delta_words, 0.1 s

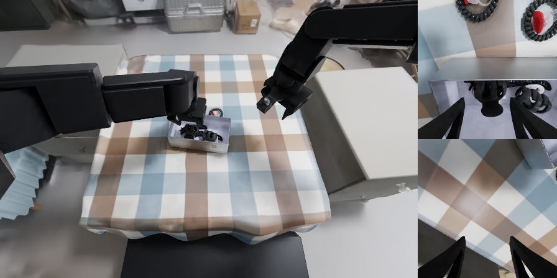R 196 420 334, 0 100 -1, -65 1 76, 55. L -60 482 330, 0 100 2, 99 0 -15, 56. Base. Camera 545, 0 87 49, 100 0 0

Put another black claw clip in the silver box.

R right 0 open 1 L down 3 near 3 tipaway 0 open 1 B500500500
